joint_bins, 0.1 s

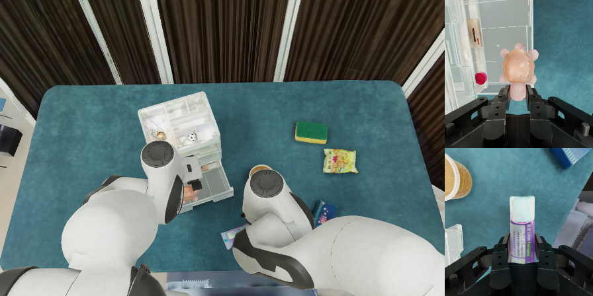R joints 23 -14 23 -165 12 152 54, 255 -12 119, -1 0 -100, -90 -43 0, 32. L joints 3 -16 -9 -169 -1 158 23, 348 227 123, 8 3 -100, -95 -30 -9, 22. Camera -15 56 1129, 46 3 -89, 2 -100 -2

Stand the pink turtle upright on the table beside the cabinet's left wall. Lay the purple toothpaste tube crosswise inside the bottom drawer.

128 128 128 128 128 128 128 0 132 125 133 125 130 129 136 0
